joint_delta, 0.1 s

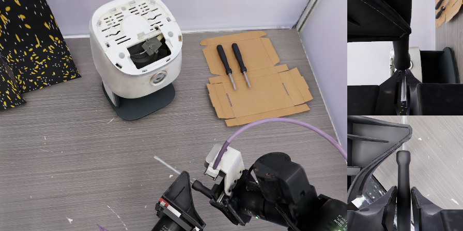R joints 38 48 52 -48 -13 -12, 165 -134 210, 41 60 -68, 83 -56 0, 19. L joints -81 100 37 62 -42 91, 205 -74 202, 78 -63 -1, 0 3 -100, 6. Camera -2 2 866, 47 -7 -88, -3 -100 7

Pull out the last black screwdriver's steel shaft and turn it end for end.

R495500500504497497481 L502499501497497499494
